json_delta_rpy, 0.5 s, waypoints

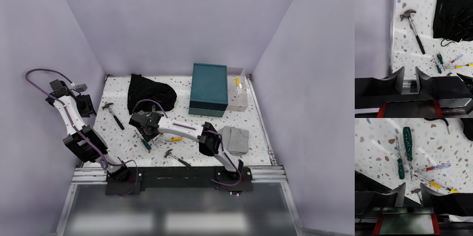R 196 152 107, 33 22 -92, 63 -78 4, 44. L 287 475 203, 42 -2 -91, 19 -98 11, 30. Camera -173 12 964, 49 0 -87, -1 -100 0

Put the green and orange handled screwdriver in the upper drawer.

{"right": {"position": {"x": -19.0, "y": 49.0, "z": -13.8}, "rotation": {"roll": 2.0, "pitch": 1.1, "yaw": 2.1}, "grip": 0.52}}
